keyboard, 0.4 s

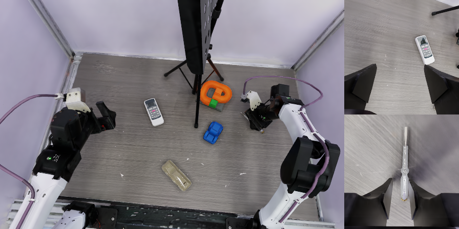R 369 874 330, -24 94 23, 75 3 66, 29. L -244 675 291, 9 48 87, 97 -26 4, 87. Camera 892, 1 92 40, 100 -1 0

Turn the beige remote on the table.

R> a41 r25 s31
